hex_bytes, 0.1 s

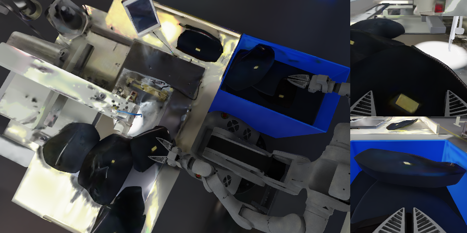R 711 1494 467, -82 45 35, 39 0 92, 9. L -119 1399 37, -82 47 34, 38 0 92, 100. Camera 1462, 0 99 15, 100 0 0

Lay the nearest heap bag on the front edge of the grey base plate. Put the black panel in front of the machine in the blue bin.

7D783B8107F37F980BFEB80080080080080080080C
